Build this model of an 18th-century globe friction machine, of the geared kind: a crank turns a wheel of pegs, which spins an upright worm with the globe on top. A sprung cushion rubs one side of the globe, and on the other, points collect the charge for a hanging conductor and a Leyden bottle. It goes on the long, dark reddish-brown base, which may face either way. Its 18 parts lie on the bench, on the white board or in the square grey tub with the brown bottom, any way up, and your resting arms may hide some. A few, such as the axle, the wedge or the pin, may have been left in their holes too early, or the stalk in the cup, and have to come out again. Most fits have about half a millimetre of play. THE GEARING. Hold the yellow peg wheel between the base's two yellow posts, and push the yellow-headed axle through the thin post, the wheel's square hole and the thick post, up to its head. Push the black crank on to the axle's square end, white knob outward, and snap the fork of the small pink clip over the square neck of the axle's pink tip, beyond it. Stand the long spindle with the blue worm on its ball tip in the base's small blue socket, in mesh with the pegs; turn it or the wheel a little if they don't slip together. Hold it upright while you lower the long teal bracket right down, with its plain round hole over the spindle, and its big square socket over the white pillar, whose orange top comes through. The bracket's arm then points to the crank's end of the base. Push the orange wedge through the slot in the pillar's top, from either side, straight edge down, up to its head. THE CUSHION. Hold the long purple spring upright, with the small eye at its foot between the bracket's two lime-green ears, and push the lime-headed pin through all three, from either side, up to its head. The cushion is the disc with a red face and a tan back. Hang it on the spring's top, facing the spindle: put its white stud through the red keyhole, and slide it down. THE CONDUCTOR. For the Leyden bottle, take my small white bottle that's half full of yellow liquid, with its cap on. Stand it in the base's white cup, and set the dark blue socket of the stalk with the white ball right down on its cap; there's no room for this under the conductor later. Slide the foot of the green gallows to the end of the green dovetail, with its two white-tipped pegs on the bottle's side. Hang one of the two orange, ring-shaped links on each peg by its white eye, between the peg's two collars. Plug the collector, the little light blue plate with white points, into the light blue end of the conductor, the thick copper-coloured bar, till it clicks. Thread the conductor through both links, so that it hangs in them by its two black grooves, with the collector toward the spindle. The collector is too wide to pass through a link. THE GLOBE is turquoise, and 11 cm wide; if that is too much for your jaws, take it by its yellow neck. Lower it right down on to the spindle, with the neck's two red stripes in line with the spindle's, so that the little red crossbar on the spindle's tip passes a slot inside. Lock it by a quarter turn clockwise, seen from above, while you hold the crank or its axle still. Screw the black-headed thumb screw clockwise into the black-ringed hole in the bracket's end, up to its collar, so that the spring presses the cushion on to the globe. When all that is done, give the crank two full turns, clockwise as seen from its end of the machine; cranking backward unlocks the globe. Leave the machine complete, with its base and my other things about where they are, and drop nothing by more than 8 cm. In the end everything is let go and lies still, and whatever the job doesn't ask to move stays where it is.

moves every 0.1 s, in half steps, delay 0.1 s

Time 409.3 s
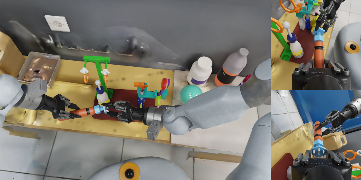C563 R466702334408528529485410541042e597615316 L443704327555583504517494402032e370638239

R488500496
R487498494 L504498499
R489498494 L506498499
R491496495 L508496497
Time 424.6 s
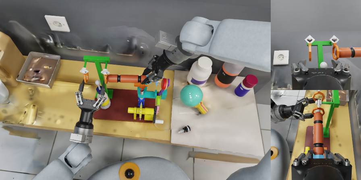C563 R506683355452588500505503600032e598572298 L459686360520468593598504481077e392685221

R499498496 L501498508e513512496
L503498505e515516492
L506500503
L508500503
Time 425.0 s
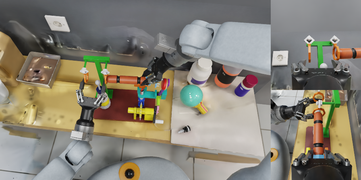C563 R505683353452588501507502600032e599572297 L460686361520468593598504481077e394687222

L509500505
L507500505
L504498503
Le509508495
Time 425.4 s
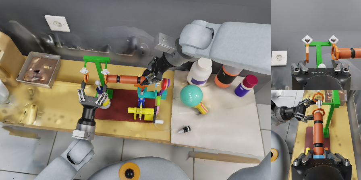C563 R505683354452588502507502600032e599572297 L461685362519468593598504481077e395688222

Le507506495
hold
hold
hold
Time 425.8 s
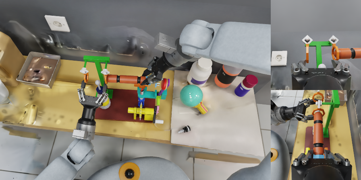C563 R505683354452588502507502600032e599572297 L462685362519468593598504481077e396688222

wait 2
R496500501
R492502501
R482502501
R472500500
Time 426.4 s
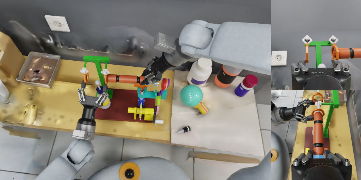C563 R504683354452588502508502600032e599572298 L462685362520468593598504481077e396688222

R467500502
R469502502
R469502502
R469502502
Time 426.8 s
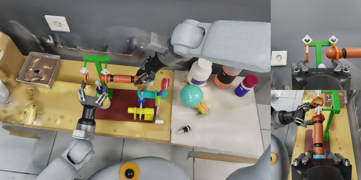C563 R498683354452588502508502600032e595572300 L462685362520468593598504481077e396688221

R467500502
R469502502
R471502502
R476502501
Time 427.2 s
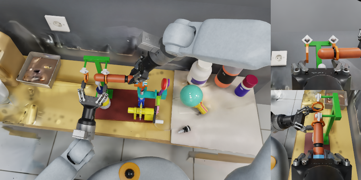C563 R493683355452588502508502600032e591571303 L462685362520468593598504481077e396688221

R480500501
R488500500
R490500501
R490502501
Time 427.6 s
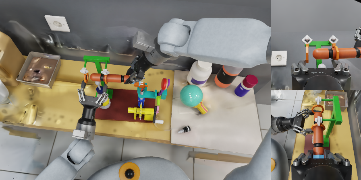C563 R489683355452588502508502600032e588571304 L462685362520468593598504481077e396688221

R488502500e482490501
R488502500e480488501
R490500501
R492500501
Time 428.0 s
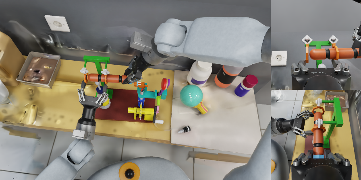C563 R487683355452588502508502600032e585570305 L462685362520468593598504481077e396688221

R496500501
hold
hold
hold
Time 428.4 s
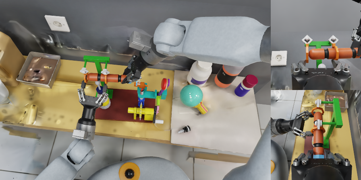C563 R486683355452588502508502600032e584570305 L462685362520468593598504481077e396688221

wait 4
R496500499
R492500499500500502490
R482500500
R473500502
R469500502
R469500504
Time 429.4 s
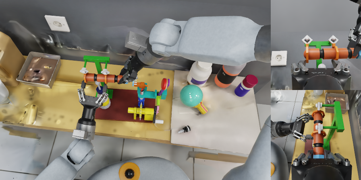C563 R482683355451587502507502600032e582570306 L462685362520468593598504481077e396688221

R471500502
R475500503
R482500501e475492503
R490500503e480490499
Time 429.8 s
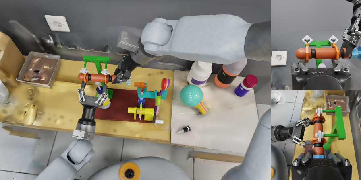C563 R477683355451587501507502600032e578571308 L461685362520468593598504481077e396688221

R495502505
R493500505
R492500503
R490500501
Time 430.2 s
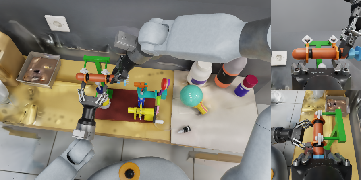C563 R475683356451587502507502600032e575569308 L461685362520468593598504481077e396688221

R490500503
R492500503
R496500501
Re490494497
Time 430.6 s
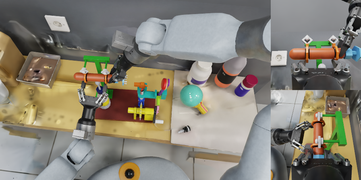C563 R473683356451587502507502600032e573570309 L461685362520468593598504481077e396688221

Re492494497
hold
hold
hold
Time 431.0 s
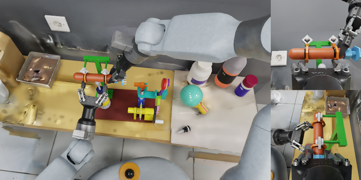C563 R473683356451587502507502600032e572569309 L462685362520468593598504481077e396688221

L497508494
L492516487502498500500
R502504500 L488524472
R500506500 L489526462
R500506500500502498490 L490524456e500500454
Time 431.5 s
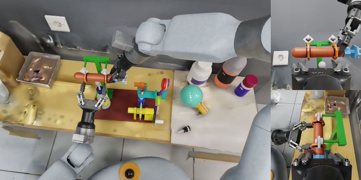C563 R473683356451587502508502600032e573569309 L460688358519467592598505482077e396688218

R500508498 L492520456e505502450
R499506496498500500514 L491514475
R500504498498500500513 L497506492
R500502500500500500511e492496499
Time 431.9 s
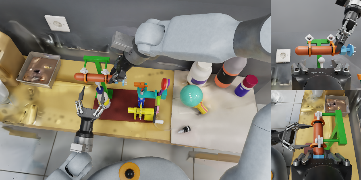C563 R473684356452588502508502600041e572569309 L459691352519467593598505482077e396688212

hold
hold
hold
hold
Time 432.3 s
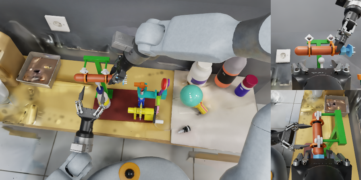C563 R474684356452588502509502600043e572568308 L459691352519467593598505482077e396688212

R504492499
R508484497
R516472500
R522464499
R524460501
